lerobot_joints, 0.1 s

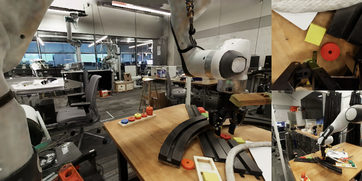R joints -16 38 3 -103 -1 142 -70, 636 -148 23, 0 0 -100, -84 55 0, 51. Camera 61 -295 305, 63 75 -21, 76 -65 -3
{"j1.pos": -16.0, "j2.pos": 38.3, "j3.pos": 3.0, "j4.pos": -103.4, "j5.pos": -1.2, "j6.pos": 141.8, "j7.pos": -69.8, "grip.pos": 62}

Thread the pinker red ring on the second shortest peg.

{"j1.pos": -15.9, "j2.pos": 39.2, "j3.pos": 2.8, "j4.pos": -103.1, "j5.pos": -1.3, "j6.pos": 142.5, "j7.pos": -69.6, "grip.pos": 63}
